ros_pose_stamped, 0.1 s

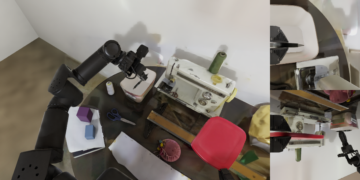R 344 -294 200, 81 59 -4, 3 2 100, 11. L 630 231 156, 37 -7 -93, -16 -99 1, 11. Camera 123 -20 899, 46 28 -84, 50 -86 -1
right_pose: {position: {x: 0.3444, y: -0.2938, z: 0.1997}, orientation: {x: 0.327, y: 0.642, z: 0.618, w: 0.315}}
right_gripper: {position: 0.0112}
left_pose: {position: {x: 0.6302, y: 0.2313, z: 0.1561}, orientation: {x: 0.978, y: -0.077, z: 0.190, w: 0.022}}
left_gripper: {position: 0.0113}

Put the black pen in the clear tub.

right_pose: {position: {x: 0.3444, y: -0.2936, z: 0.1998}, orientation: {x: 0.326, y: 0.642, z: 0.618, w: 0.315}}
right_gripper: {position: 0.0000}
left_pose: {position: {x: 0.6455, y: 0.2381, z: 0.1331}, orientation: {x: 0.984, y: -0.045, z: 0.173, w: 0.008}}
left_gripper: {position: 0.0000}
